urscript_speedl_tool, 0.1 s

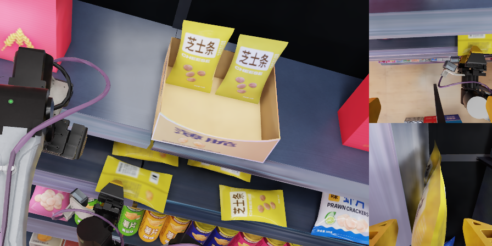R 50 961 529, 22 4 97, 1 -100 4, 56. L -103 674 468, 7 89 45, 99 0 -16, 93. Camera 984, 18 76 62, 97 -24 0

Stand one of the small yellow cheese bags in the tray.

speedl(in_tool([0.000, 0.000, 0.000, 0.01, -0.02, -0.03]), a=5) # right
rq_move(113) # right
speedl(in_tool([0.000, 0.000, 0.000, 0.00, 0.00, 0.00]), a=5) # left
rq_move(0) # left
